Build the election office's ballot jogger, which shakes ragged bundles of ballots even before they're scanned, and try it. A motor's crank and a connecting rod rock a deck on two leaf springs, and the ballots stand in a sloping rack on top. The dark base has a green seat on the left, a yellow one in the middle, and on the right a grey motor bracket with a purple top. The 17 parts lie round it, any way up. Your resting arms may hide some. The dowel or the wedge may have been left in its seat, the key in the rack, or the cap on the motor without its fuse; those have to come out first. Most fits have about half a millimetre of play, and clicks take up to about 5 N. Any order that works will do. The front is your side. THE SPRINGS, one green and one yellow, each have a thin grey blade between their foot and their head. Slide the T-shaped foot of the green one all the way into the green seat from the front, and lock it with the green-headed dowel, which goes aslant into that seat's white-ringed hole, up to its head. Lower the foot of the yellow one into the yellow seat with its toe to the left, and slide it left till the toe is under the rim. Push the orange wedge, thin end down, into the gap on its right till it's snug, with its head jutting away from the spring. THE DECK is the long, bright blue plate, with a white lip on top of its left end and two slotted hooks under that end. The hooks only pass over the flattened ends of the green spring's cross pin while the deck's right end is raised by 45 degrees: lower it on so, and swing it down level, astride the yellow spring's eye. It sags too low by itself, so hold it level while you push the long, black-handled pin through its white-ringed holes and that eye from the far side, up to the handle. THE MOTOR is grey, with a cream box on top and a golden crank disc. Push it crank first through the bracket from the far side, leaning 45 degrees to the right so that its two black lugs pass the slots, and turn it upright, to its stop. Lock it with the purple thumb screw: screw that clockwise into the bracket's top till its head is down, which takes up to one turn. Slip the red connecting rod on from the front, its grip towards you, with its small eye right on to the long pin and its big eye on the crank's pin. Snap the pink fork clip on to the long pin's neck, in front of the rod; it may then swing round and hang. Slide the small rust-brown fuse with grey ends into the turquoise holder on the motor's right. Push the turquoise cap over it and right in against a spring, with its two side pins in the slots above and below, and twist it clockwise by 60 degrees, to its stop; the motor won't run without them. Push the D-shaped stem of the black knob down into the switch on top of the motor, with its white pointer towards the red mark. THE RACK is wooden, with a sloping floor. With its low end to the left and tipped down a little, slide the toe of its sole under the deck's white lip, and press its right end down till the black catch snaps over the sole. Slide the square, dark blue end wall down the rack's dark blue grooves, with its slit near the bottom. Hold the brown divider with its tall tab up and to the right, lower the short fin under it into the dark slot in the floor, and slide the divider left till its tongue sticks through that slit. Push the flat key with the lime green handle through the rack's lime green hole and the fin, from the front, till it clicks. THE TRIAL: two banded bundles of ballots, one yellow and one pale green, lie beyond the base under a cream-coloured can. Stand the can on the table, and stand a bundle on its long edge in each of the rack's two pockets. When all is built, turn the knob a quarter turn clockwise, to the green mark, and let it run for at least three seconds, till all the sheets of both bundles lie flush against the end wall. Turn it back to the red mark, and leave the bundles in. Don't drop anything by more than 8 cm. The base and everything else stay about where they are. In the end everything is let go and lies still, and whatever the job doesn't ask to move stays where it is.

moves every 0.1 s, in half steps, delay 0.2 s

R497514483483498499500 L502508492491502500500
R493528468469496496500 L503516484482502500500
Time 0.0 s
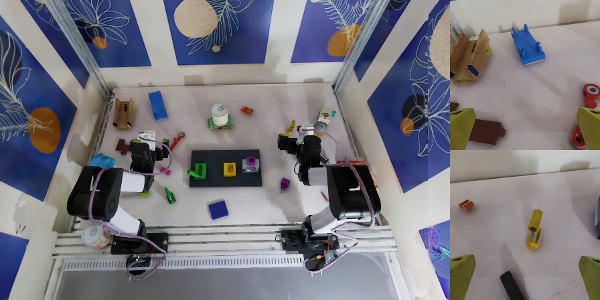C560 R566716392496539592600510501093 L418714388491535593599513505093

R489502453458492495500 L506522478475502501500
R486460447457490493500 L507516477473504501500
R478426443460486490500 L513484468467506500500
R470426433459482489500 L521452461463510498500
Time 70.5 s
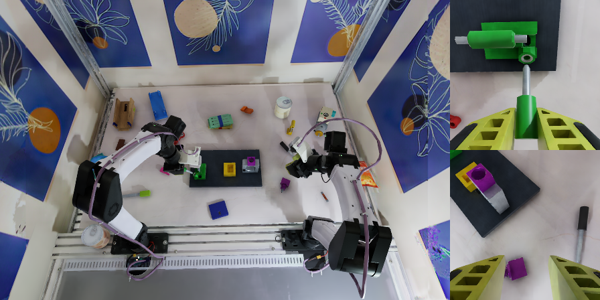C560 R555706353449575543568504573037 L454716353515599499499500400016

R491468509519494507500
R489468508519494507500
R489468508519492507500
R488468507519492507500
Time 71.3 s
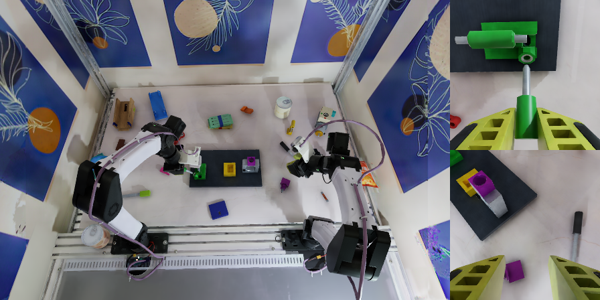C560 R555704354448571547567501574037 L454716353515599499499500400016

hold
hold
hold
L502502501
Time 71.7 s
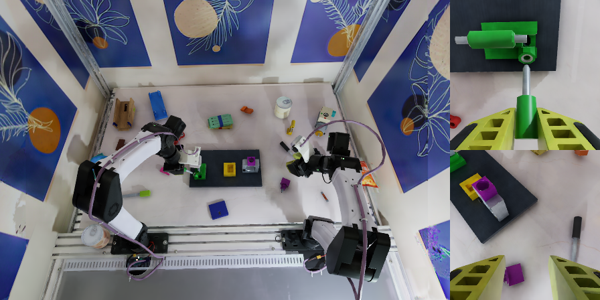C560 R554703354446570548567500574037 L454716353515599499499499400016

L504502500
L505504498
L507506499
L505504498
L504502500
hold
L504500502
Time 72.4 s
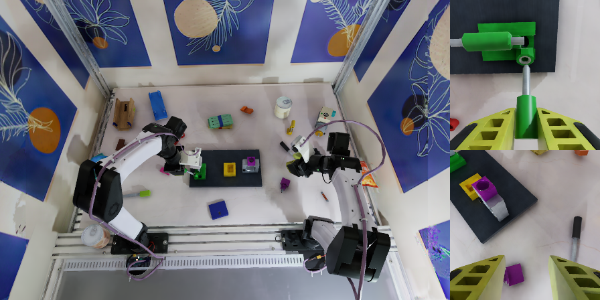C560 R554703354446570548567500574037 L454717352514599499498499400016

hold
hold
hold
hold
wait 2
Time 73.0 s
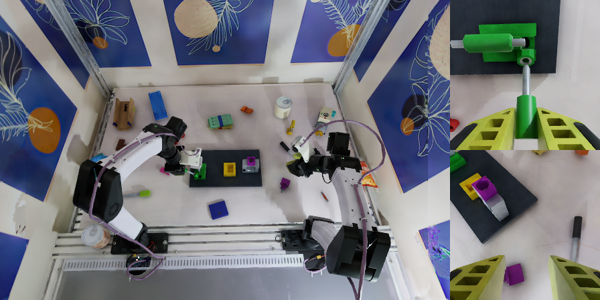C560 R554703354446570548567501574037 L454717352515599499499499400016

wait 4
L502500501
L504502502
L504504500
L504504502
L504504502
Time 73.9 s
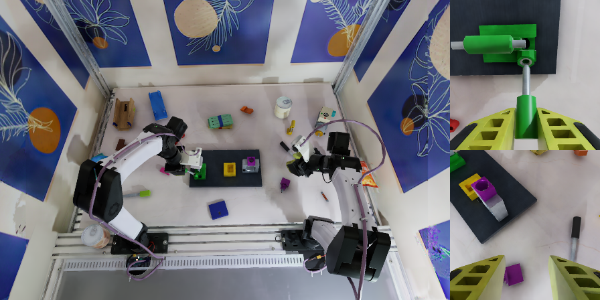C560 R554703354447570548567500574037 L455717352515599499499499400016

L504506500
L503506499
L503506499
L502504501
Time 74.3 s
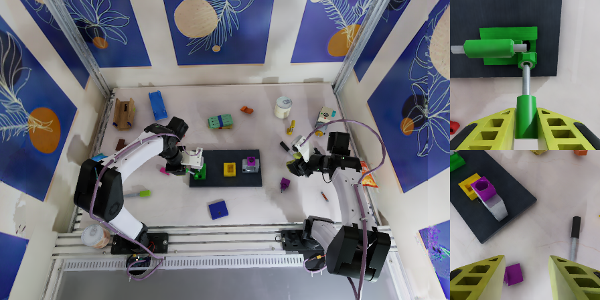C560 R554703354447570548567500574037 L455717353515599499499500400016

L504506502
L504506502
L504506502
L504506502
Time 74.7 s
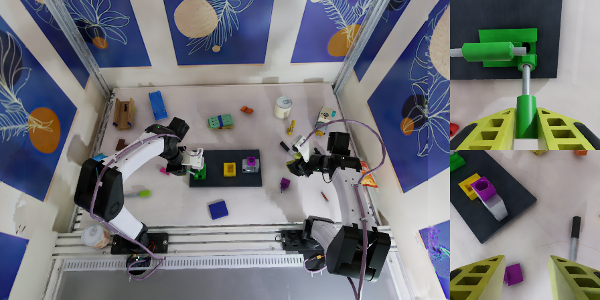C560 R554703354447570548567500574037 L456718353515599499499500400016

L504506500
L504506500
L503506499
L503504499
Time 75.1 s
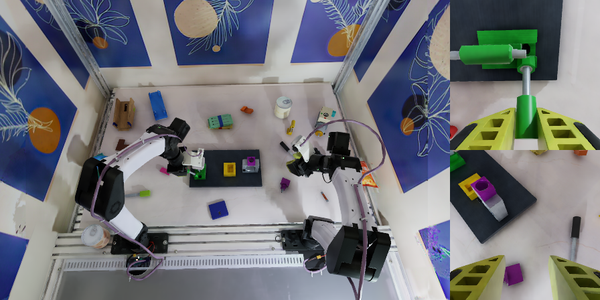C560 R554703354447570548567500574037 L456719353515599499499499400016

L503504499
hold
hold
hold
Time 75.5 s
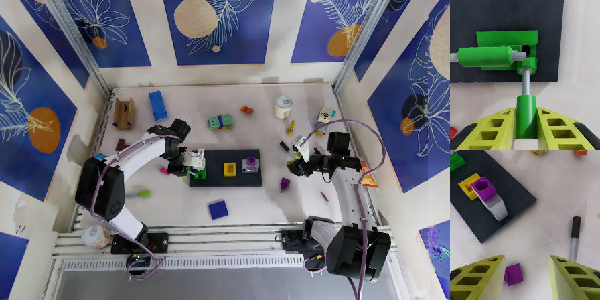C560 R554703354447570548567500574037 L456719353515599499499499400016

hold
L504502502
L505504503500498500490
L510508502
L514508504
L515512505
L516512503
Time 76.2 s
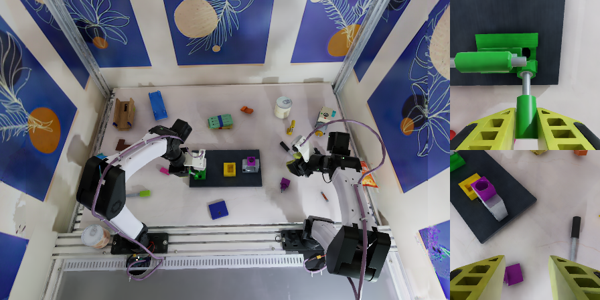C560 R554703354447570548567500574037 L457720353514599499499499400016

L514510504
L513510502
L515512501
L515514501
